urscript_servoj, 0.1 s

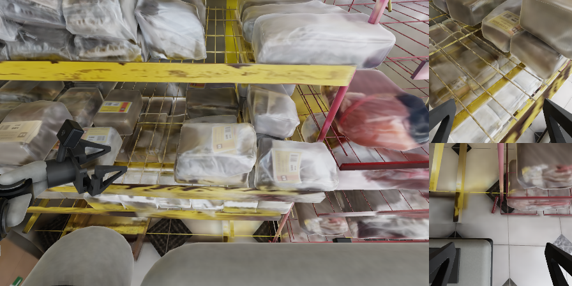R joints 59 67 5 -127 45 7 19, 236 -281 -216, 62 0 -79, 1 -100 0, 89. L joints 44 37 61 -141 35 30 -72, 388 307 102, 62 -66 -42, -72 -69 2, 86. Torso joints 644. Base. Camera 64 61 505, 69 0 -73, 0 -100 0
servoj([1.0364, 1.1652, 0.0874, -2.2165, 0.7874, 0.1219, 0.3402]) # right
rq_move(2) # right
servoj([0.7595, 0.6491, 1.0684, -2.4561, 0.6140, 0.5267, -1.2514]) # left
rq_move(12) # left
set_torso([0.644])
set_base([0.000, 0.000, 0.0000])

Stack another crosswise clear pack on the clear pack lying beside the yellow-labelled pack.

servoj([0.7087, 0.7114, 1.0090, -2.4320, 0.6039, 0.5134, -1.2711]) # left
rq_move(7) # left
set_base([0.000, 0.000, -0.0004])
